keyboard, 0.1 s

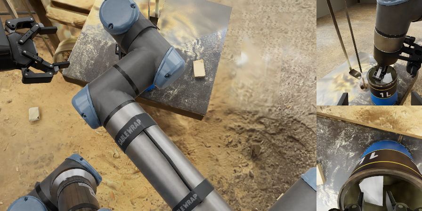R -4 825 356, 17 98 13, -98 16 6, 35. L -193 655 306, 82 47 34, 38 2 -93, 88. Camera 1586, 4 97 25, 100 -4 0

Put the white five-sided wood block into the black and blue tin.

R> a1 r6 s1 x1 L> x1
